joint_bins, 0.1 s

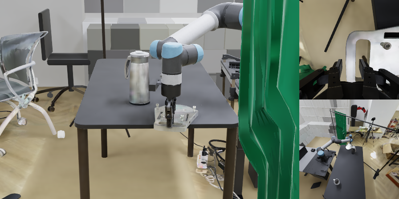R joints -129 -18 36 -107 -90 56, 454 762 39, 0 0 -100, -10 -99 0, 34. Camera 418 2327 614, 7 -95 -30, -100 -8 1

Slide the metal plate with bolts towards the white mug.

128 128 129 127 128 128 103
